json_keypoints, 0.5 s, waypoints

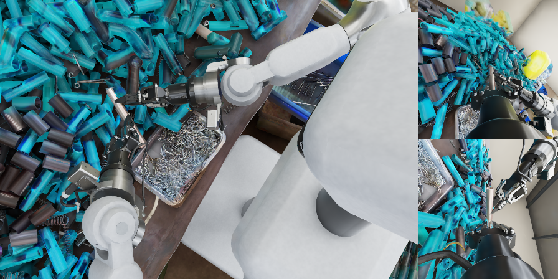R 467 -3 211, 78 60 -16, 7 18 98, 16. L 428 26 214, 50 -63 -59, -34 -77 54, 21. Camera 141 104 1095, 11 -16 -98, -84 -55 0
{"right": {"points": [373.1, -74.8, 230.7, 465.7, -5.9, 193.2, 468.3, 0.5, 229.0]}, "left": {"points": [367.9, 101.6, 285.1, 420.4, 9.7, 225.0, 434.6, 41.5, 202.9]}}

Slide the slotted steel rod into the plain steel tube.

{"right": {"points": [371.9, -74.3, 231.2, 464.1, -8.0, 181.4, 468.3, 2.8, 242.5]}, "left": {"points": [368.6, 102.4, 284.4, 424.9, 18.9, 218.3, 431.7, 34.4, 207.7]}}
